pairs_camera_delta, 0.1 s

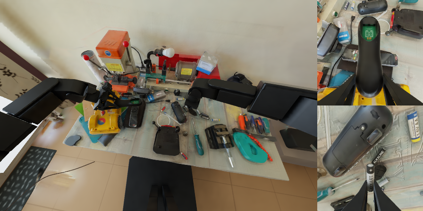R 183 9 591, 4 53 85, 44 -77 46, 9. L -205 -10 502, 68 30 67, 10 87 -49, 41. Base. Camera 594, 1 -49 -87

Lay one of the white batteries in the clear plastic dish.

R: position x=-25 y=+13 z=-5 rotation rx=-1.3 ry=+3.9 rz=+7.4 grip=-6 | L: position x=+0 y=+0 z=+0 grip=-10 | base forward=+0 left=+0 turn_left=+0.0
